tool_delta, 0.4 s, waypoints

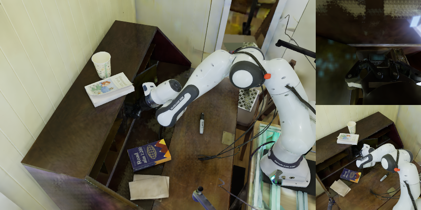R -143 1094 862, -66 74 16, -25 -1 -97, 56. Camera 1137, 0 77 64, 100 0 0

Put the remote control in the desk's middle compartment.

R487498534501496499460
